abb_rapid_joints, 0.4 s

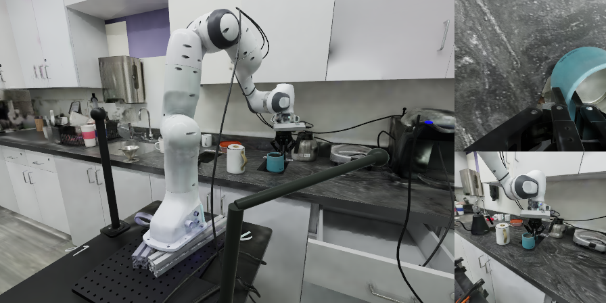R joints -45 8 16 -129 -4 137 -45, 475 -265 93, 1 -4 -100, -32 95 -4, 9. Camera -553 -419 389, 88 39 -26, 41 -91 0
MoveAbsJ [-44.7,7.7,16.4,-128.5,-4.3,137.4,-45.2], vmax, fine, tool0;
g_MoveTo 9.2;

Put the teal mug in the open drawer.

MoveAbsJ [-48.8,7.0,13.6,-128.5,-2.1,136.0,-52.9], vmax, fine, tool0;
g_MoveTo 0.1;
